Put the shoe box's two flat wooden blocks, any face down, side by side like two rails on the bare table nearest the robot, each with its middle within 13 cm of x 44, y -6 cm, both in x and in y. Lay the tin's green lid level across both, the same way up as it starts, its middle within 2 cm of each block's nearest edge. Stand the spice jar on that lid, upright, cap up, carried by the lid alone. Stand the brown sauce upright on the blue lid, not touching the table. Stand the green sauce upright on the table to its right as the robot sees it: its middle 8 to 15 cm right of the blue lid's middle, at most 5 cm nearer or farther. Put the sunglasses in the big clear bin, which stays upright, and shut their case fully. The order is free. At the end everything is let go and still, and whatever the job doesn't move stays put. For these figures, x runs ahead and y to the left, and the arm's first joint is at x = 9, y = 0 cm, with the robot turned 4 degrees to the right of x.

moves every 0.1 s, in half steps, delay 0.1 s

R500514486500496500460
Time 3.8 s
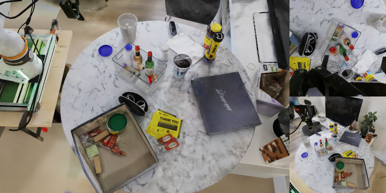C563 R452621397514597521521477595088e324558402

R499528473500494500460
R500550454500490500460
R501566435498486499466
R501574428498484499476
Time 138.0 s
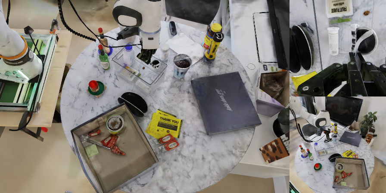C563 R506702400497600496568505573008e408573417

R499576502508508496491
R498580503508506496491
R497562505506504495491
R495564504505504496491
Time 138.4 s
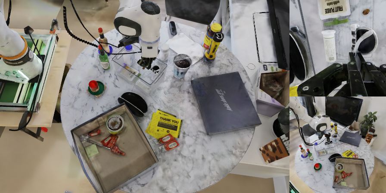C563 R506715400499600498571502570008e413579418

R494566505
R494568505
R493568503
R496554502
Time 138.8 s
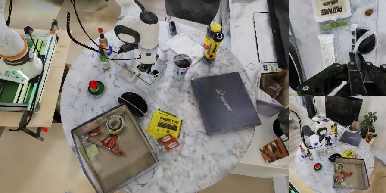C563 R506723400500600499572501570008e417583418

R499546502
R502536504
R502530504
R502526504
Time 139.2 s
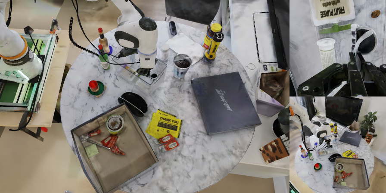C563 R505730400499600499572501570008e419586418

R503518502
R502518504
R502518504
R500520503
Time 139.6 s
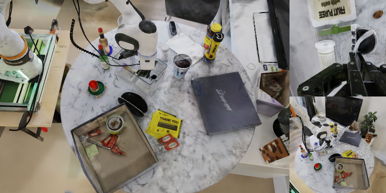C563 R505732400499600499572501570008e421588418

R500520503
R500516503
R500510503
R502506504
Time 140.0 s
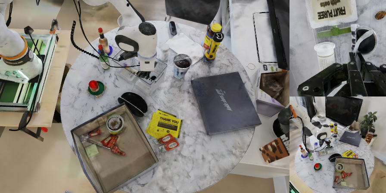C563 R505735400499600499572501570009e422589418

R502502504
hold
hold
hold
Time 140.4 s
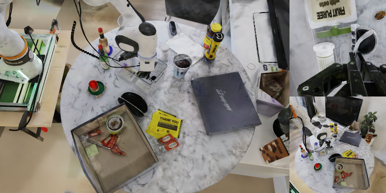C563 R505735400500600499572501570009e422590418

hold
hold
hold
hold
